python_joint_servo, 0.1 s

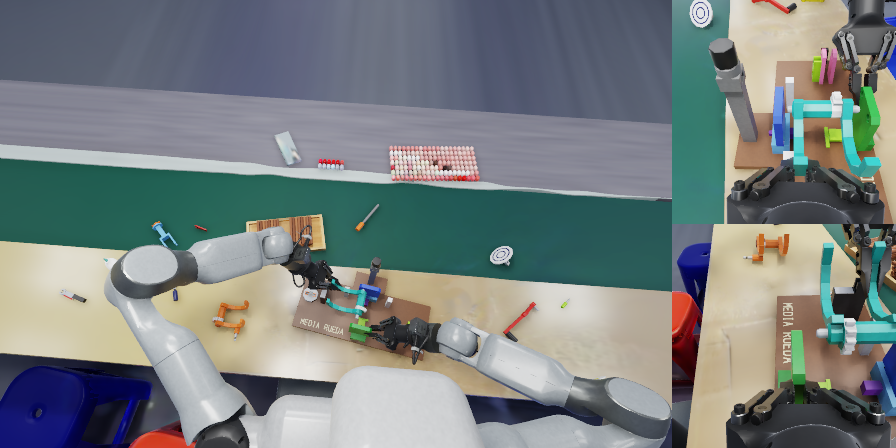R joints 9 14 -78 128 49 -19 -18, 294 -51 80, 12 70 -71, 98 -18 0, 12. L joints 131 52 -69 -97 -65 -3 37, 412 41 119, -12 -66 -74, -98 17 0, 12. Camera 69 37 1256, 44 2 -90, 8 -100 1
right.servo_j([0.158, 0.249, -1.353, 2.227, 0.847, -0.324, -0.320])
right.gripper.move(0.012)
left.servo_j([2.282, 0.909, -1.201, -1.696, -1.127, -0.054, 0.648])
left.gripper.move(0.012)

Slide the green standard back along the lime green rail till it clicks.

right.gripper.move(0.000)
left.servo_j([2.296, 0.913, -1.199, -1.686, -1.123, -0.060, 0.642])
left.gripper.move(0.000)
